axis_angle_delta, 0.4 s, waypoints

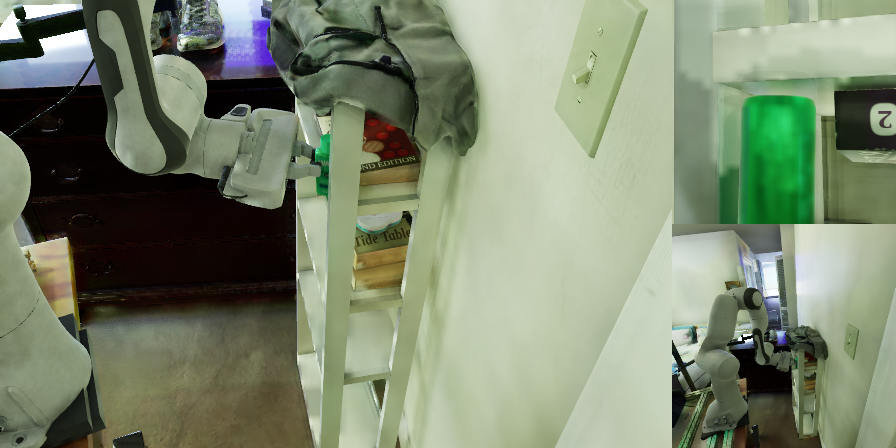R 435 155 110, 88 -47 -10, 48 88 1, 19. Camera 174 -517 622, 30 69 -66, 92 -40 0

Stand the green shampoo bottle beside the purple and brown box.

position: 0.5 -0.1 -0.7; rotation: -0.11 -0.27 0.96 1.5; gripper: 1.5
